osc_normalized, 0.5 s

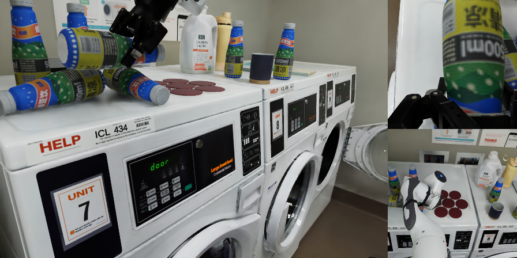R 678 120 97, 23 53 -81, 97 -9 21, 62. Camera 202 432 145, 61 -72 -33, -75 -66 5

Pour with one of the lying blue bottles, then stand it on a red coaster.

[0.027, -0.368, 0.066, -0.036, -0.039, -0.018, 0.48]
